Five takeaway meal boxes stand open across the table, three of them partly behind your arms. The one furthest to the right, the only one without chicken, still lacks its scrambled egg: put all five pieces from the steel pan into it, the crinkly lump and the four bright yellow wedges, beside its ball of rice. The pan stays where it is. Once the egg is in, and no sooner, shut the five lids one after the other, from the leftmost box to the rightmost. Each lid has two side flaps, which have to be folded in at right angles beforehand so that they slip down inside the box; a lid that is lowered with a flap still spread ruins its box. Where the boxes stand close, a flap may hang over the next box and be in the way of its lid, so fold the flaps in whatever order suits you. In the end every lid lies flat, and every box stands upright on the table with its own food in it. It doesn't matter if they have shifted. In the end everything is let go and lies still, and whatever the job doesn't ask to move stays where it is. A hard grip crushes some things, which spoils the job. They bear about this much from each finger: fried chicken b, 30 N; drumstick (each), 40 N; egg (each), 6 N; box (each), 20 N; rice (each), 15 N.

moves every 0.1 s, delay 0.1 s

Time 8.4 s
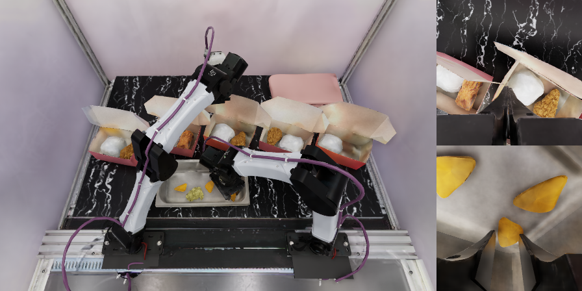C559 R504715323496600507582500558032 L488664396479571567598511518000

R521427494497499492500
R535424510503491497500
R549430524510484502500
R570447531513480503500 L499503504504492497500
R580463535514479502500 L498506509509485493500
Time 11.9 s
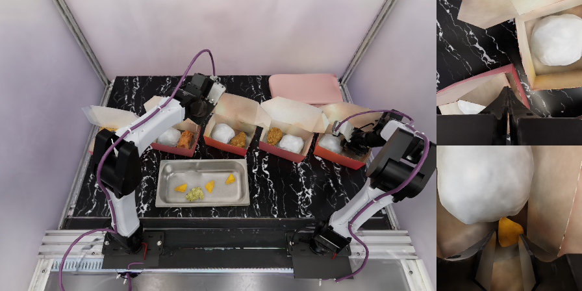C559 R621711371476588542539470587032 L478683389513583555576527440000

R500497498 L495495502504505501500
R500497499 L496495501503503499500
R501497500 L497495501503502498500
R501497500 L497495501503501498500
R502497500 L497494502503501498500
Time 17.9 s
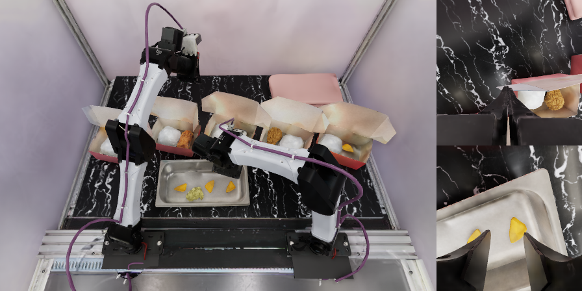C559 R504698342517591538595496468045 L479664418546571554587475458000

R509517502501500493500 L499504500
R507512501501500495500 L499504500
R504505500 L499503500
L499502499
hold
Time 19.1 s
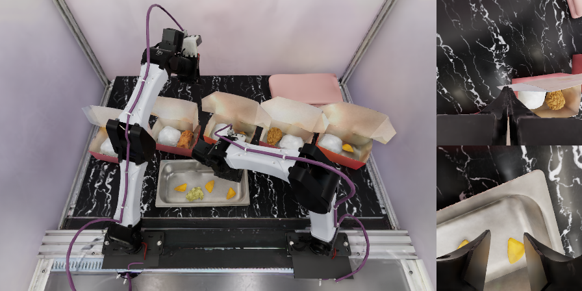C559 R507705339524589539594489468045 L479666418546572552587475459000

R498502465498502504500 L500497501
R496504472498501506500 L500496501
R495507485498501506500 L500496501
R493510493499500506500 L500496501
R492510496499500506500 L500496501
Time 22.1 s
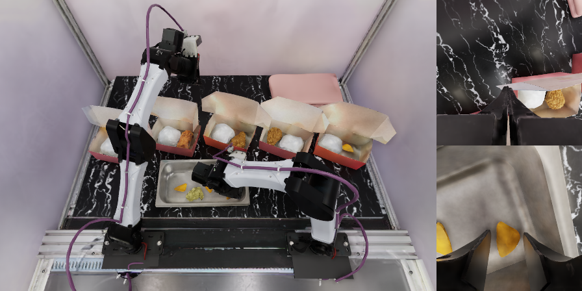C559 R507713330522589539595490469042 L479666418546572552587475459000

R500503495497500500495 L500497501
R501503495497500500495 L500497501
R502503496497500500495 L500496501
R503502495497500499495 L500496501
R503502495498500499495 L500496501
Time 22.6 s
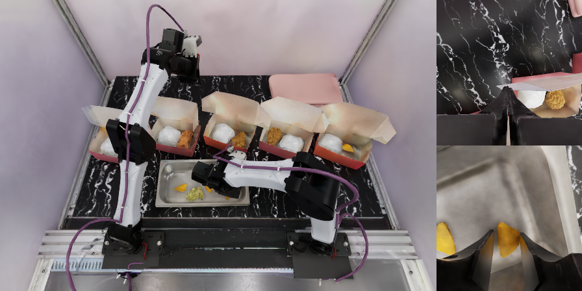C559 R506713330521590539595492469034 L479666418546572552587475459000

R503502495 L500497501
R504502495498500498500 L500497501
R505502495498500498500 L500497501
R505502495498500498500 L500497500
R509488493497500495500 L506507505499501494500
R514474491496501493500 L512517510497501487500
R524449491495495491500 L515530509493502486500
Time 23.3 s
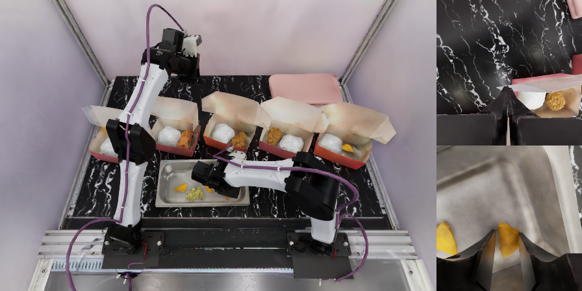C559 R507713328522591535594490469031 L480667419548570553587473458000

R530424497496490490500 L516536506489502488500
R537423517502474496500 L510529512495501492500
R545432533506461501500 L505530518499500496500
R567454538507454499500 L502525507500499497500
R577471539507450496500 L502520497
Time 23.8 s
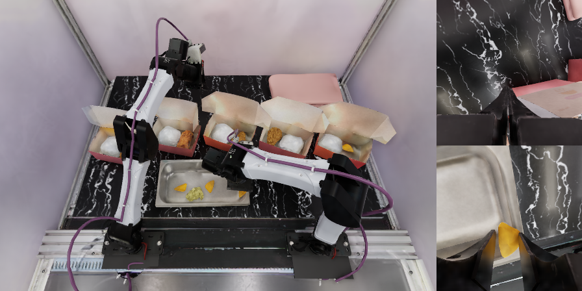C559 R522695329516593534599485494031 L484679423553569549584465458000

R578480537507448494500 L495520484496497504500
R577482537508446494500 L490500480499495510500
R576481538511444494500 L486480481503492518500
R576482538512442494500 L484476477503490524500
R579482539514441494500 L486479474502490528500
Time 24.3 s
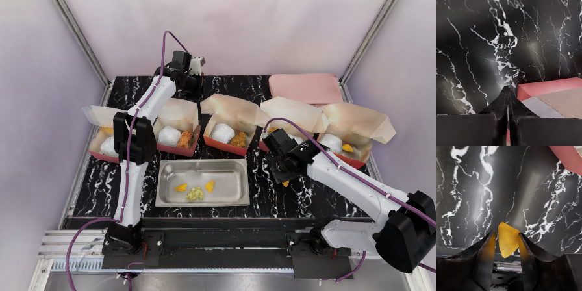C559 R554694335500594535589484542031 L480687418540578548591474466000

R583482540516441494500 L485486471499490531500
R589482543518443493500 L484487476501486530500
R595482545519444492500 L484482482504483528500
R600483551519448492500 L484485486507479525500
R605484557518452491500 L485486487509476522500
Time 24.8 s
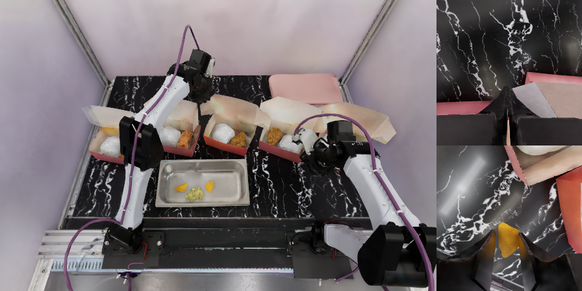C559 R582694341483592536565483574031 L480683411508583555597506477000

R602485569516461492500 L485489486509474520500
R595489574515470492500 L484489484509474520500
R572503571513478491500 L487491480508472515500
R551513562512486491500 L491494479507470509500
R533517552512492492500 L498504479504471501500
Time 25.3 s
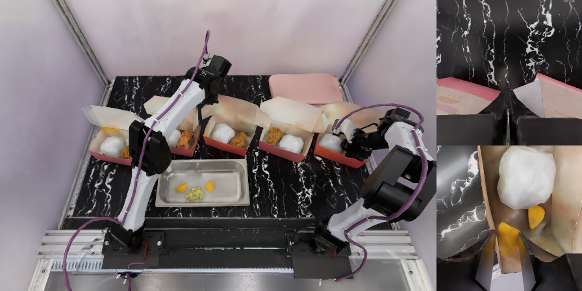C559 R613700360473589536544478587031 L481678406480575563597523504000

R532518550513497491500 L504512480501474495500
R524511538510498492500 L505513484499482495500
R518505528507498494500 L506510488498490497500
R515496521506499494500 L501507492498494500500
R514490519506499494500 L497505494498496502500
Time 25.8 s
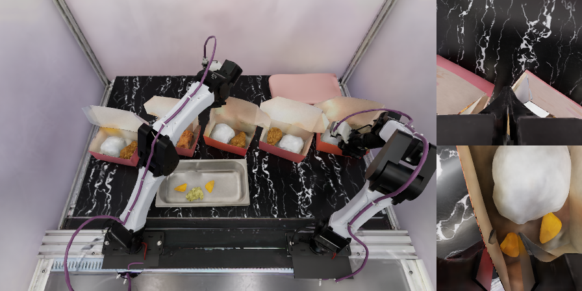C559 R617711367472589537542477588031 L485679402474575561596515522000

R513486518506499494500 L495506494498497503500
R513485518506499494500 L495507494497497504500
R513485518506499494500 L495507494497498504500
R513485518506499494500 L495507494497498504500
R512486516506499495500 L494507494497498504500
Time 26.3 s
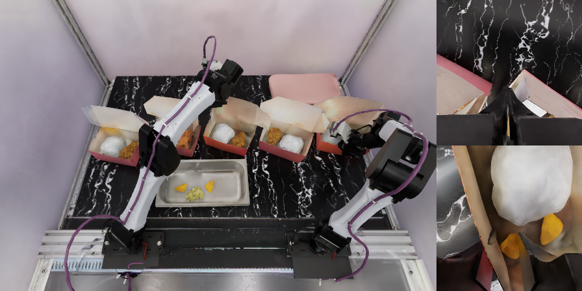C559 R618711369473588538541475588031 L485679402474576560596515523000

R508490510504499496500 L495505496498498503500
R504496505502500497500 L496503498
R502499501 L498500500
L499497501
L500496502
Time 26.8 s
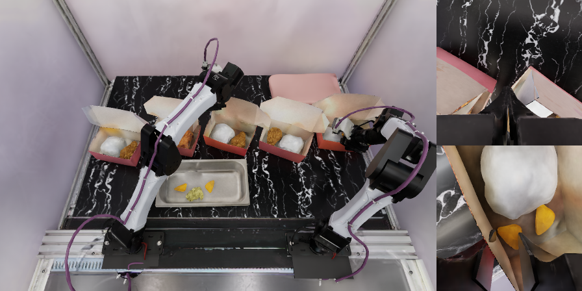C559 R620708372475588541540470587031 L484681400470576557595518524000

L501497502
L501498501
L501498501
hold
hold
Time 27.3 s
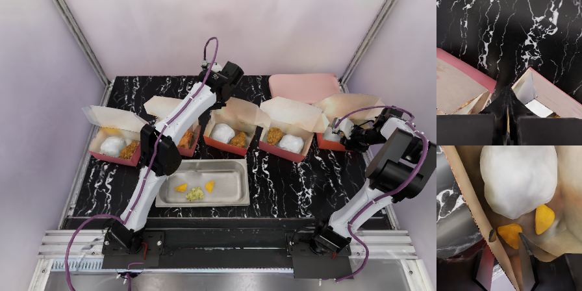C559 R620708372476588541539470587031 L484680400471576558595518525000

hold
R499500498
R499500498500500501535
R499500498500500501535
R498500498499500501525
R498500497
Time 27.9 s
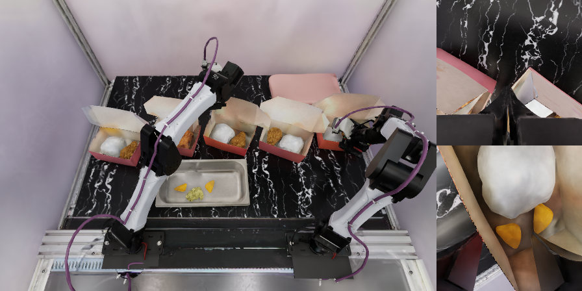C559 R621708372477588542539469587065 L484680400471576558595518525000

R498500497
R498500497
R498500497
R494502488492499504500 L498489503503501498500
R489503480486498507500 L495478506507501497500
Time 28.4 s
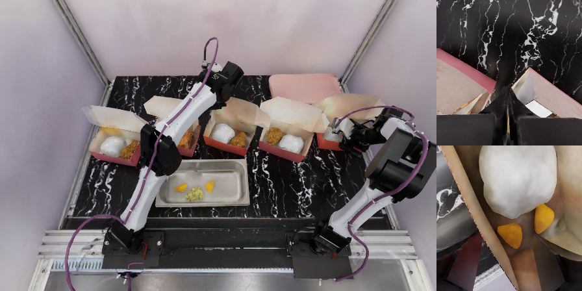C559 R620709371476588540540471587065 L484681401471576558595518525000

R485500470477497511500 L494460504509503495500
R483501463469496514500 L494437502512505493500
R483502461464496516500 L495415504516507490500
R483502459462495516500 L494407505518507488500
R486503468472496511500 L488416510516513486500
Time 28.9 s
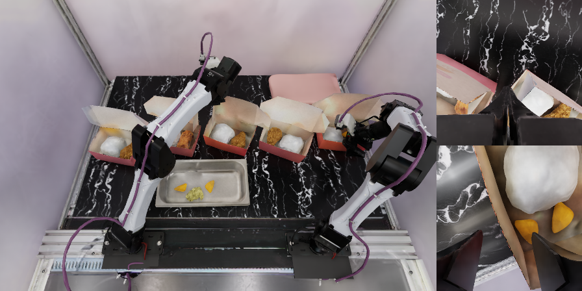C559 R618705365464592516540499592065 L483666401477571567597510522000

R489505478483496506500 L482426515514519485500
R488506480491497503500 L468449514509525487500
R490507484496498502500 L458467512504528489500
R487507479496499502500 L452481510501529491500
R485504475496499502500 L452486510500530492500
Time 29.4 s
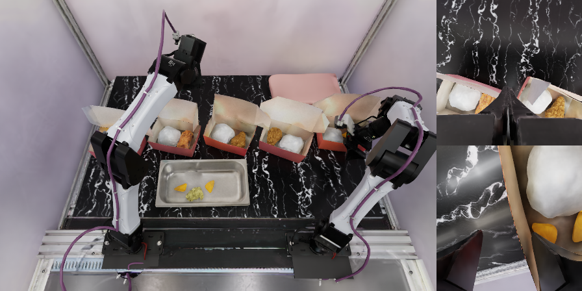C559 R615707360460591505537511592065 L467652404499569573600496505000

R485499475 L452493508499530493500
R486497476 L452496504499531493500
R486498476 L452495501499531492500
R486499476 L451492499499531491500
R486500477 L452499497496531491500
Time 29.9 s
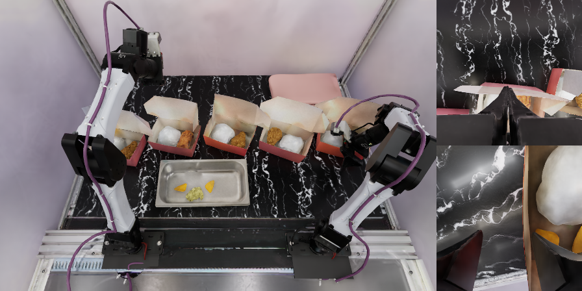C559 R610706353459591505536511592065 L440655408520573566598488483000

R487500478 L455508498493531490500
R489501481497500501500 L466521502492523492500
R490501483496500501500 L475528502492516494500
R493498487496500502500 L490527499493509495500
R495496490495500502500 L498518501495505496500
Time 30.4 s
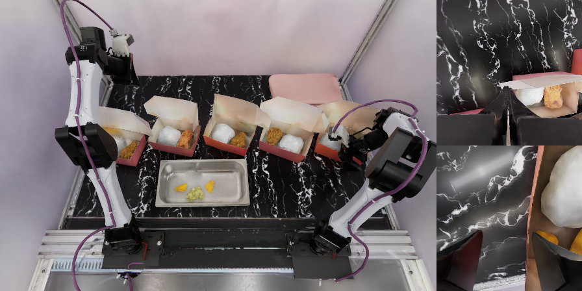C559 R608706349460591506536510593065 L421663412533577554594481470000

R492478486492500504500 L503505501499504496500
R489461481490500506500 L504500501500504496500
R488443482490500505500 L505497500501505497500
R488436483492500505500 L506496500501505497500
R469445484495496502500 L506496500501505497500
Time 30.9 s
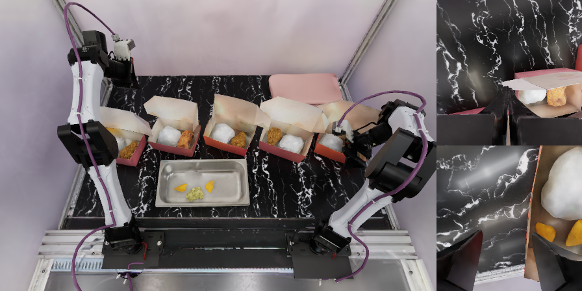C559 R608694349458591502536514592065 L421666412533578553593481470000

R451458485498492500500 L506496500501504496500
R427477481497488500500 L506497500501504496500
R416490479497487501500 L504498499501503497500
R412500475494488502500 L502498500
R412504477495490502500
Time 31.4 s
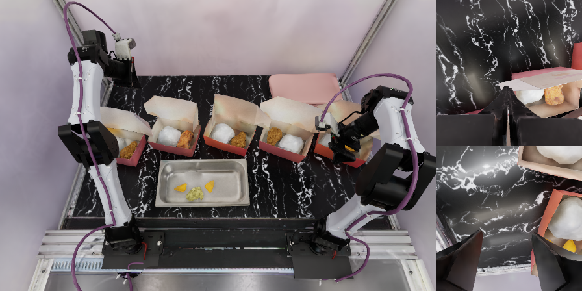C559 R586682344460592496520513597065 L422665412537577552592478466000

R412504480496491502500
R411504481496492503500
R411504482496493503500 L498500500
R411504483496493503500 L498500500
R412504482495493502500
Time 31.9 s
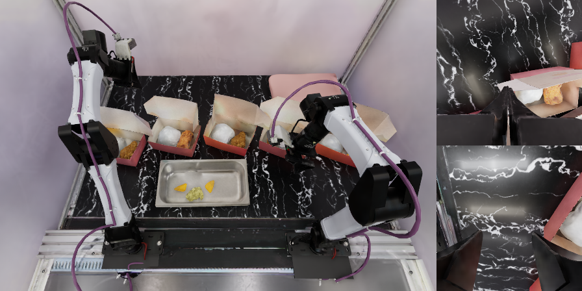C559 R548683335464592483495516599065 L423665412538576552591478465000

R412504482495493502500
R412504484494492501500
R410504487495492501500
R411504487495491500500
R413504485494491500500
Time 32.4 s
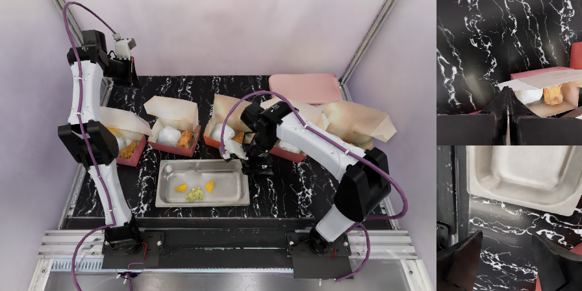C559 R515684326470591473476520595065 L423665412538576552591478466000

R415504482494489498500
R418504479493488496500
R422508478492489495500 L499498501
R426513478491490495500 L499497501
R440526488495493500500 L499497500
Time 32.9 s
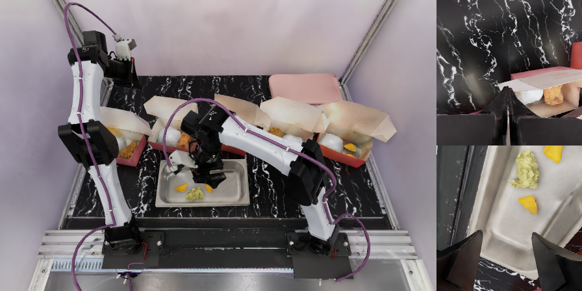C559 R479684320475591467457521588065 L423665412538577552591478466000

R451537497499495506500 L499497500
R482537495498498501500 L499497500
R494532494497499498500 L499498500
R498522495497500498500 L499498500
R499516497497501498500 L499498500
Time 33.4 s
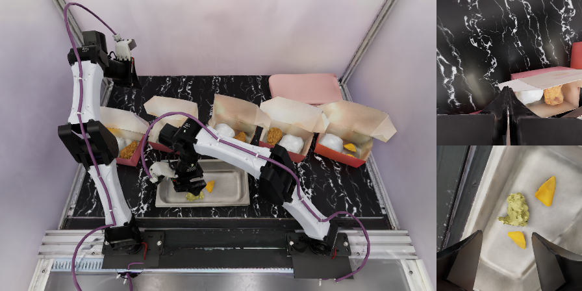C559 R470694318477590464453522586065 L422665412538577552591478466000

R498514498497501499500 L500498500
R498512498 L500498500
R498511498 L500498500
R498511498497501499500 L500498500
R498509498 L500498500
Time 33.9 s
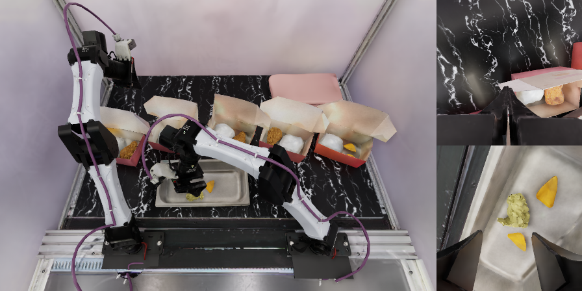C559 R470695318477590464453522586065 L422665412538577552591478466000

R498508498 L500498500
R500507499 L500498500
R500504499 L500498500
L501498500
L500498500
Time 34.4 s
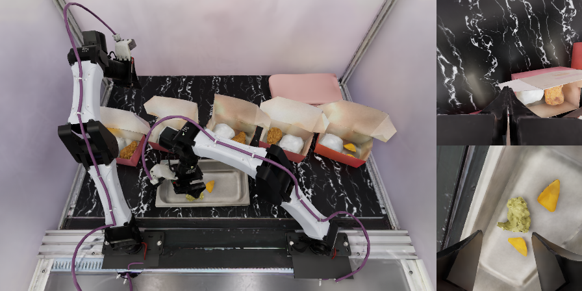C559 R470697317477590462454525585065 L422665412538577552591478466000

L500498500
R497504502501501501500 L500498500
R493509503502503502500 L501498500
R491516503502505502500
R489519503502506503500 L500498500
R491519503502504503500
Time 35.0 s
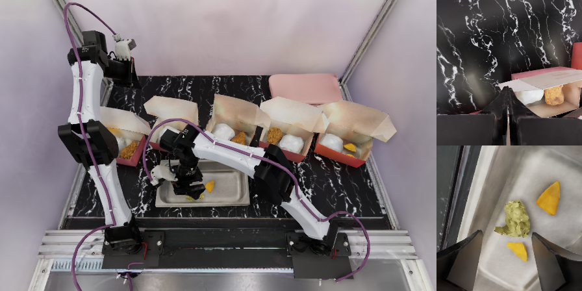C559 R469702317477590462457526587065 L422665412538577552591478466000

R493519502502502503500
R494516502503500503500 L500498500
R494514502502499504500
R497509501502499502500
R499507499501499500500
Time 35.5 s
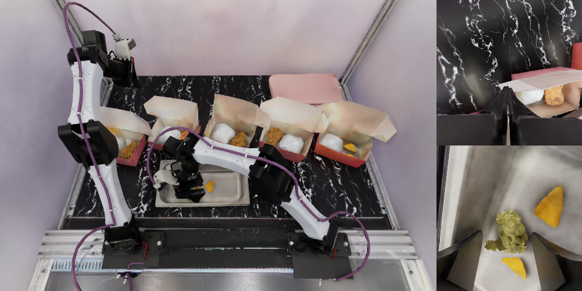C559 R469711317476589463459525588065 L422665412538576552591478466000

R500503499
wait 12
R500501499501500500495
R500501500501500500495
R500501499501500500495
R501501498500500500495
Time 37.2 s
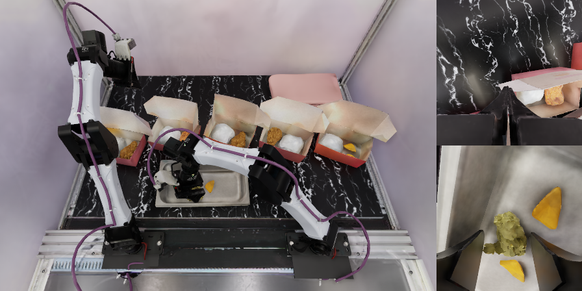C559 R469711318475590464459524588061 L422665412538576552591478466000

R501501498500500500495
R501500497500500499495
R502500497499499499495
R502500496499499499495
R503500497499500499495
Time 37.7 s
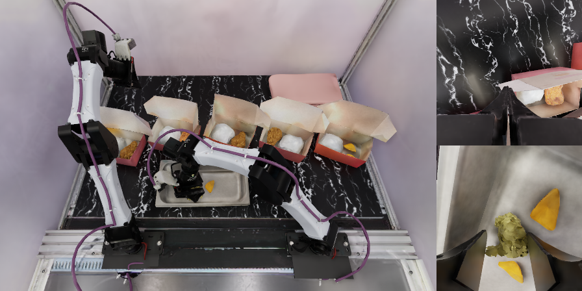C559 R468711318474590464459523588053 L422665412538577552591478466000

R503500498
R503500498
R507485495498500497509 L502513501496500500500
R511470493497499495500 L503525503493500500500
R521447497497502494500 L505535508492500500500
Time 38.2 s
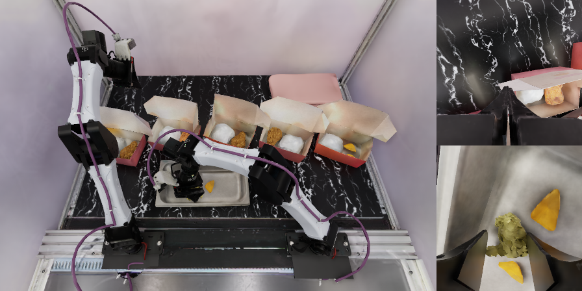C559 R469711317476590463459525588053 L422664412538576552591478466000

R527427504498505495500 L506547513490499500500
R540434523504509503500 L507556517491500500500
R552443537509512509500 L506557519494499500500
R573451542510515510500 L508549510496500500500
R576456545512516511500 L510543501497501500500
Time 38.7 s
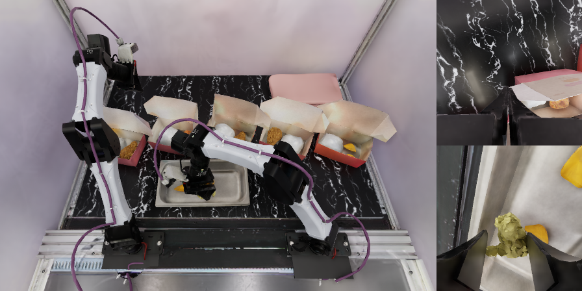C559 R487697318480590462468531590053 L422675415537579548592476468000

R578467543512514509500 L507530491496499502500
R582477539511513505500 L505512487498497504500
R585481538510512504500 L502501486498493508500
R587482537510512503500 L500502484496490510500
R588480536511511502500 L500506482493485514500
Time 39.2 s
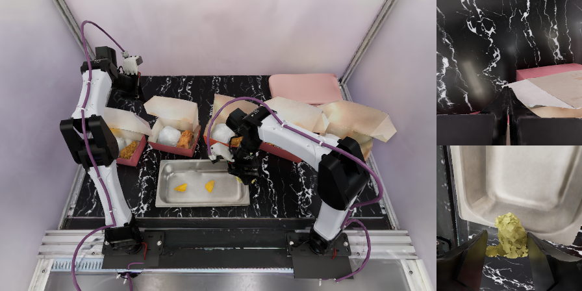C559 R520692330469591472488526596053 L422680408532584545594479473000

R590480533510510501500 L500510481490481517500
R592481530509510500500 L501510483493477518500
R593483528508510499500 L501508486496475519500
R594484526507510498500 L503510483497473516500
R593483524507510497500 L504508487500471513500
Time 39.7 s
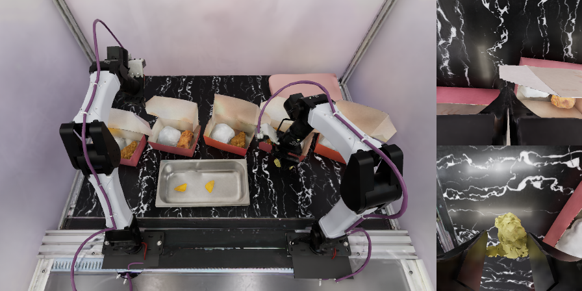C559 R554689343463592485509520597053 L423679401505590543600497495000

R592482526507511496500 L506511488500470508500
R591482529507511496500 L507512489499468504500
R588486529505511496500 L506513492499470502500
R586487526504510496500 L505513493499471502500
R581488525504508496500 L506514493498481502500
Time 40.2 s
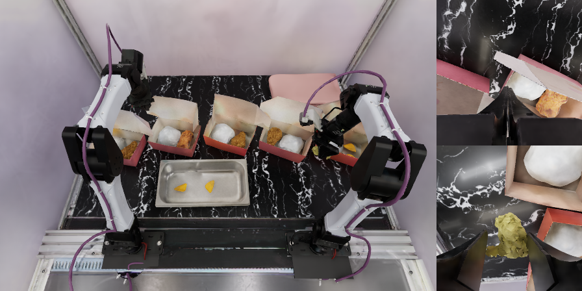C559 R587687354463593497530515594053 L426678397488589543597501526000

R578489524504507495500 L507514493497489502500
R573496524505505495500 L505514493496494502500
R570503525507505494500 L502514493496496502500
R555519520506503494500 L501514493496497502500
R543531516506503494500 L500514494496498503500
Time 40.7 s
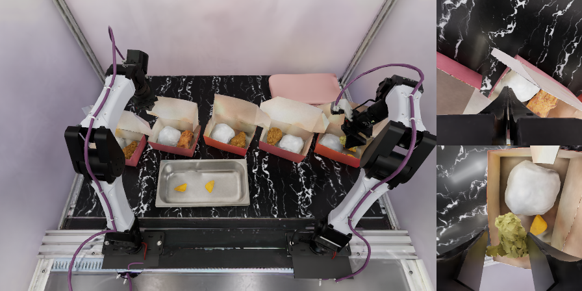C559 R612691365465593505539510591053 L428678397485589543594499534000

R528535511505501495500 L500514494496498503500
R520538505504501496500 L500514494496498503500
R513529499500501498500 L501513495496499502500
R510521495498501499500 L501509497497499502500
R510510495 L500506499
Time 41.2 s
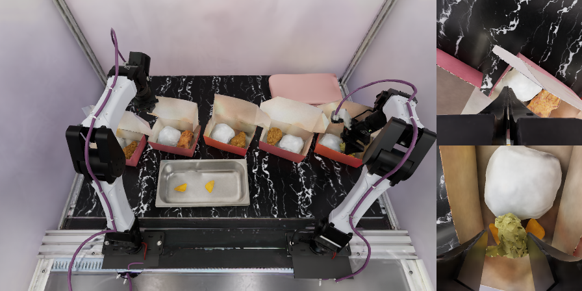C559 R616704366466594506540509591053 L428680395483590541594502535000

R508509493497501500500 L499506499
R507508491496501500500 L499506500
R507508490496501501500 L500506500
R506507490496501501500 L500505500
R506507489496501501500 L500505500
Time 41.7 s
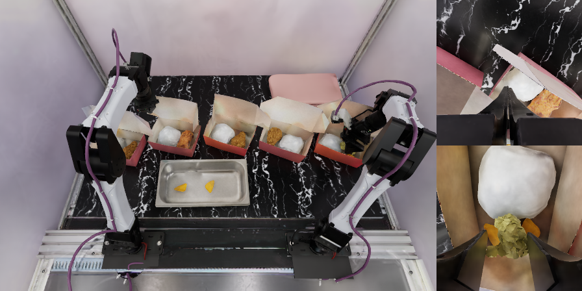C559 R616704367467594507540507592053 L428680395482590540593503535000

R506507489496501501500 L500505500
R505507490496501501500 L500504500
R504507490495502501500 L500504500
R502506490495502502500
R499506490495501503500
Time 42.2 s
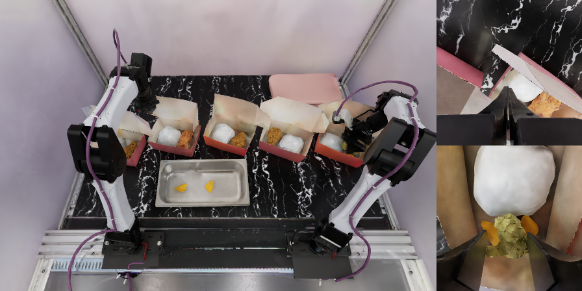C559 R618705367469595508540505592053 L428682395482590539593503535000

R496506491495501503500
R495505491495501503500
R494505491495500503500
R494505491495500503500
R494505491495500503500
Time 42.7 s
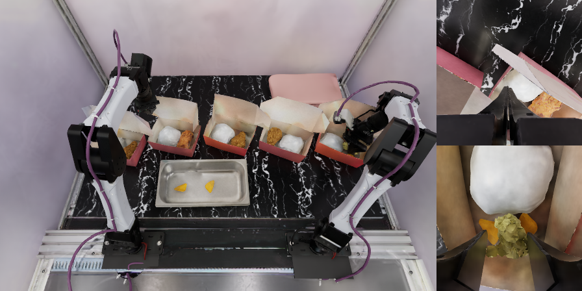C559 R619705367469595508540505591053 L428682395482590539593503535000

R494505491496500503500
R494505491496500503500
R495505491496500503500
R495503492496500502500
R495503493496500502500
R496504493496500502500
R496503493497500502500
R496504494497500502500
R497504494497500502500
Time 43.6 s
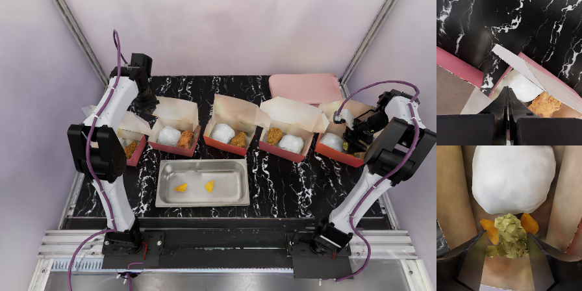C559 R619705367468595508540506591053 L428682395482590539593503535000

R497504494497500502500
R497503495497500502500
R497502495
R497501495
R497500495
R497500495
R497500495
R497501495
R497500495
R497500495
R497500495
R497500495
R497501495498500501514
R497500495498500501506
R497500495
R497501496498500501495
R498501496
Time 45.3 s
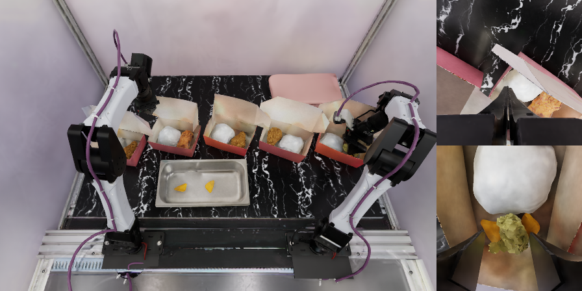C559 R619704366468595507540506591059 L428682395482590539594503535000

R498500496
R498500496
R496490495498500502500 L496491498
R495480493497500502500 L491483496499501500500
R493460492497500503500 L495470500501514493500
R494442494 L499456507505528486500
R482436495502497499500 L497451518512539480500
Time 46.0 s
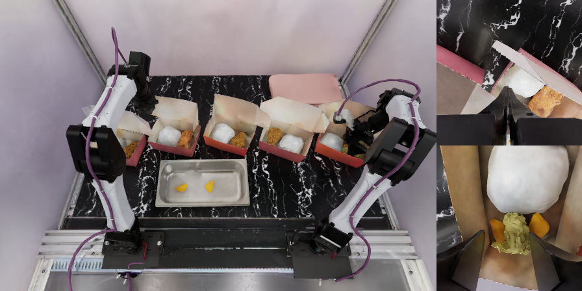C559 R616702362463593499539517590058 L428677395490591540596499527000

R470431498508495496500 L497453523517546477500
R449433496512488493500 L499463522517548475500
R433434497516482491500 L503472520515549473500
R420438502521474489500 L506494520509540476500
R500500500500500500500 L500500500500500500500
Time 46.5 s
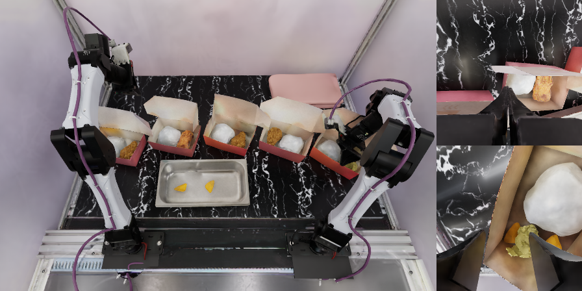C559 R600698345453585475529541586058 L422664407534579551594472480000

R500500500500500500500 L500500500500500500500
R503493512507497495500 L501489497502497502500
R504489513507498495500 L500470510510501500500
R503491513506498496500 L498478507508501499500
R503491513506498496500 L498485504505501499500
